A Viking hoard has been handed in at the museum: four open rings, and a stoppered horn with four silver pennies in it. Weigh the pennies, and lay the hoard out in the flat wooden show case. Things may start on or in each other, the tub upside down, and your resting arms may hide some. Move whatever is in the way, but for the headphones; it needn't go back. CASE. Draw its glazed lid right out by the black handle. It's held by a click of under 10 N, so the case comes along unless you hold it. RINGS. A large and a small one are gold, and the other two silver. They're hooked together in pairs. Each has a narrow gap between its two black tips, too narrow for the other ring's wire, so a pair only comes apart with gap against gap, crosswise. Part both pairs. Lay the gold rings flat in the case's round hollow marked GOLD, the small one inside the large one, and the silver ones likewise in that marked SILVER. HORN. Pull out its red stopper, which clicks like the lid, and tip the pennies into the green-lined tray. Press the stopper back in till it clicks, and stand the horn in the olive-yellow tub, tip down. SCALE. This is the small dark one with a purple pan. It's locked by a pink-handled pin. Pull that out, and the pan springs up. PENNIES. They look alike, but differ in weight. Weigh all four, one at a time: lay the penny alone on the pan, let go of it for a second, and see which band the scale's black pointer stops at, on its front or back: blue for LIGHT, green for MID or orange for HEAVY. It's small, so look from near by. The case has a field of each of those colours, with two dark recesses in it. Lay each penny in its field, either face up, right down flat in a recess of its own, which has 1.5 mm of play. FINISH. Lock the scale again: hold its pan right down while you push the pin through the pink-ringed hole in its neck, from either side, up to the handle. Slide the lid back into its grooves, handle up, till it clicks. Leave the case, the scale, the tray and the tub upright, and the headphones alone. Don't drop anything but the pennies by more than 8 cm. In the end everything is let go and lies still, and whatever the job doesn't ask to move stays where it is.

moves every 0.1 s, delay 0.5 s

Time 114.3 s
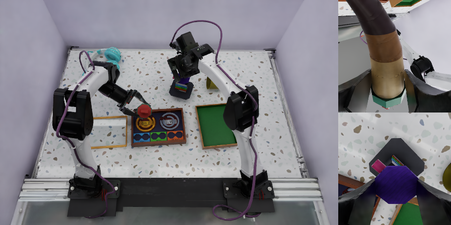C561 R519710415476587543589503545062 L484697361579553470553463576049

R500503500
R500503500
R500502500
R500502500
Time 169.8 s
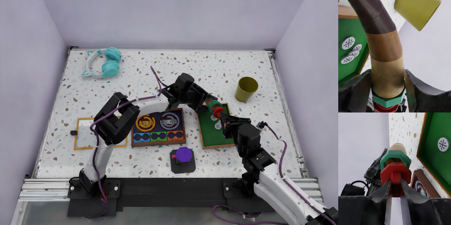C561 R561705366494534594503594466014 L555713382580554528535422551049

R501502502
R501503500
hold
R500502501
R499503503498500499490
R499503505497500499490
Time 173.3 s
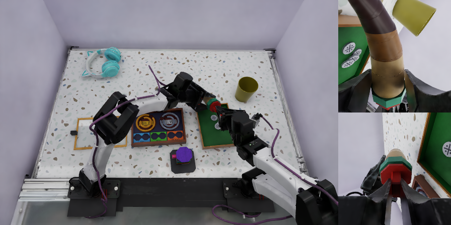C561 R558707374497542591505591459014 L554713385578554531534421551049

R503496493 L505498493499503498490
R504498491 L505498493499503498490
R502500493 L503500494
R500502495 L501502497
R499504497 L499503499
R499503497 L499504499
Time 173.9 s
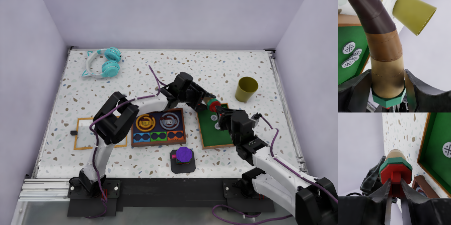C561 R558707374497541591505591459014 L554713384579554531534421551049

R499504497 L499503499
R499504497 L499503499
R499504498 L499503499
R499504498 L499503499
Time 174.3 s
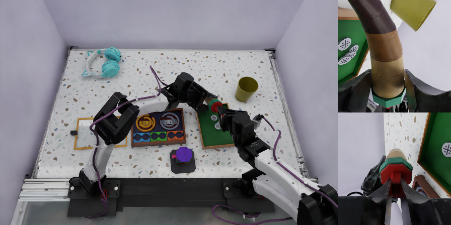C561 R559705372498541591505591459014 L555711383580552529533420550049

R499504498 L499503500
R499504498 L499503499
R499504498 L499503500
R499503499 L499502500
R499502499
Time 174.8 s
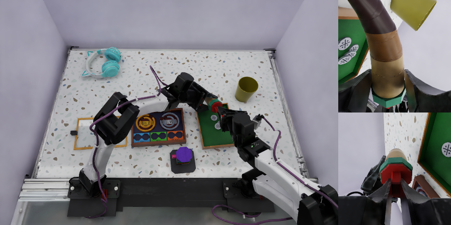C561 R559705372498541591505591459014 L555711383581552529533420550049

hold
hold
L500500501501499500529
L500500501501499500529
L500500502501499500528
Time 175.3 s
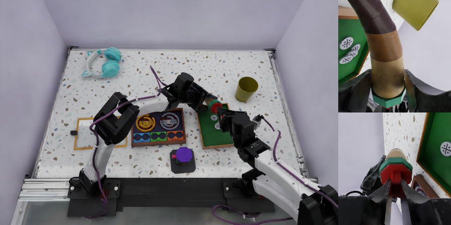C561 R559706372498541591505591459014 L555712382580553528534421551049

R499494502 L494504512501495502500
R498489504504499501490 L487506526502489504500
R498489504504499501490 L485508531503488505500
R498489504504500501490 L486508529503488505500
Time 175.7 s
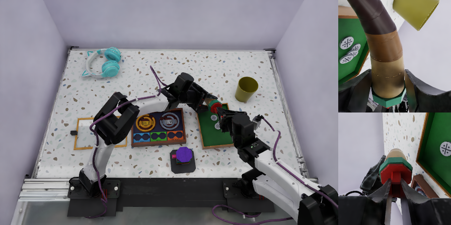C561 R559706372498541591505591459014 L555712382580553528535421551050

R498489504504500502490 L476500522503489505500
R498491503503500502490 L467492513502490504500
R498492502 L471491506502493504500
R499492502 L470481499503495502500
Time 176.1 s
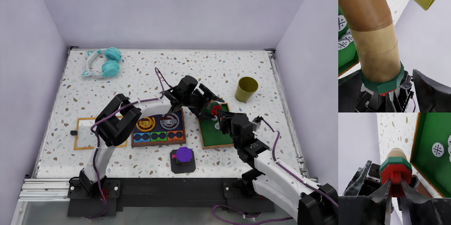C561 R559709371499544590507589456014 L559710374585550518536421549076

R499493502 L470479494503497502500
R499494502 L474491492501498504500
R499496502 L483497496501498504500
R499497501 L493504498500499504500
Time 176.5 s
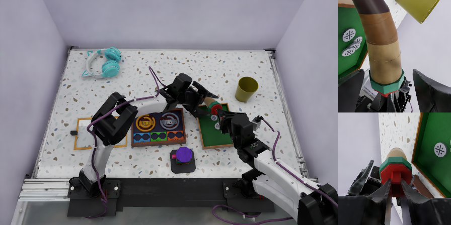C561 R559708371499543590507590457014 L554711379582552523535421551076

R506486506497500496490 L497512496499500505500
R514474512494500492490 L497513496499500505500
R513476511494499492490 L497512496499500505500
R518482509490499489490 L497511497499500504500
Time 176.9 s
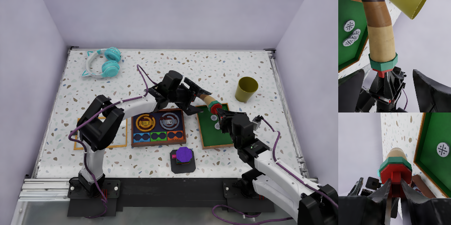C561 R559707371498542591506591458014 L545702379582550528531420550076

R517495504483497486490 L498508498499500503500
R520493505480497483490 L499505499
R522484507481497483490 L500503500
R522484505480496483490
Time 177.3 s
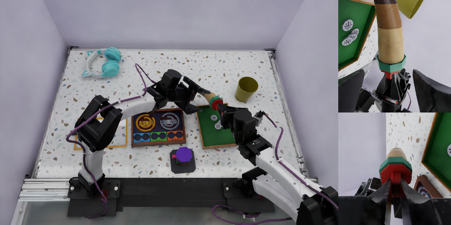C561 R560699375499539592507592461014 L544702379582550528532420550076

R522488504479496483490
R523491504478496482490
R525493503477497482490
R524496502478497483490
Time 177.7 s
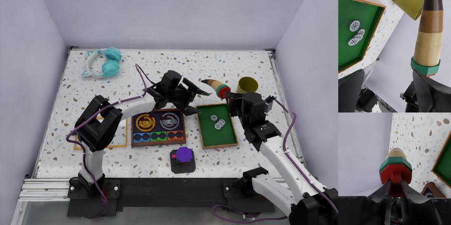C561 R565687381504544590516588456014 L543704378581553527534421551076

R527496503477497482490
R529496503476497480490
R525503499479498483490
R528504499478499482490
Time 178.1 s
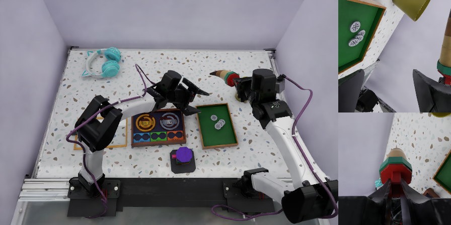C561 R572674387510552585528580447014 L543704378580553528534421551076

R533506499476500480490
R540500506475501477490
R541500507475501476490
R534509496477501480490
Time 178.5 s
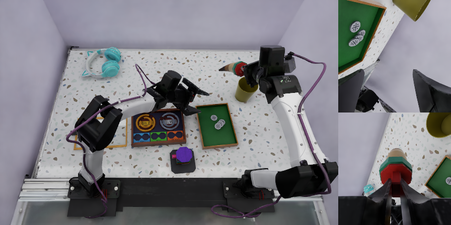C561 R577666393515560579539570440014 L543704378580553528535421551076

R532517491477501481490
R530521488478501483490
R527518489481502485490
R522523489485502489490
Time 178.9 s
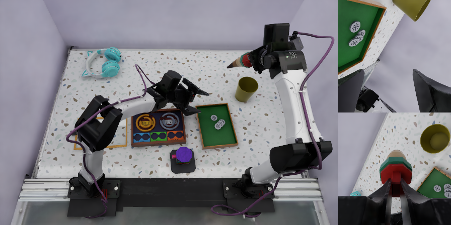C561 R583660399523565572550556433014 L543704378580553528535421551076

R516526485487502492490
R514526485490502494490
R513523486492503495490
R512516487495503496490
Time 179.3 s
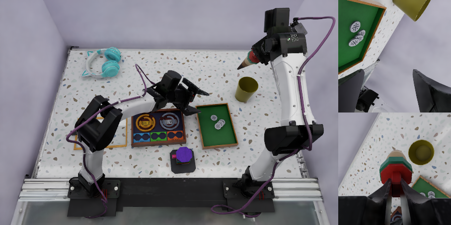C561 R590659405534569563559537428014 L543704378580553528535421551076

R512510488497503496490
R512509488498503496490
R512509488497503496490
R512508489497503496490
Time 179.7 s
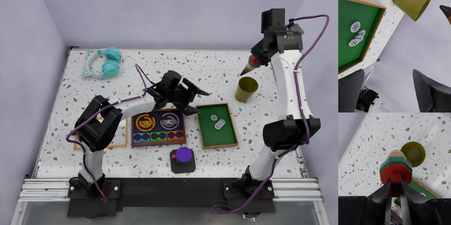C561 R592665405537573557561528426014 L543704378580553528535421551076

R512506489497503496490
R512506488496503496490
R512505487496503496490
R512505486496503497490
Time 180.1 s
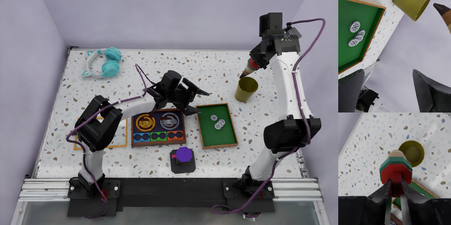C561 R592668404537573557561527426014 L543704378580553528534421551076

R512504487496503497490
R511504488496503497490
R507503491497502497490
R503505492496501498490
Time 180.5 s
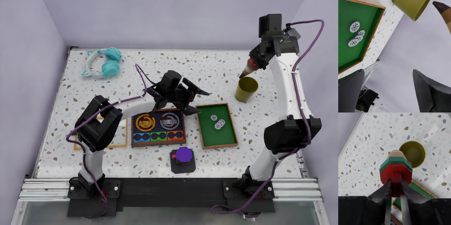C561 R592669405537573558561528426014 L543704378580553528534421551076

R501505494496500499490
R499503497
R499502499
hold
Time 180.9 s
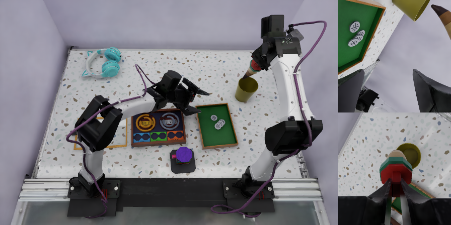C561 R595668403540572557560526424014 L543704378580553528534421551076

R499500502
R499500502
R499499503
R499499503
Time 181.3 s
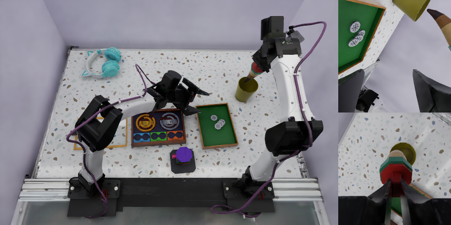C561 R595670401541573554560523423014 L543704378580553528534421551076

R499499503
R499499502
R499500502
R499501502
R499501502
R497513502
R495526502
R495540502501500499490
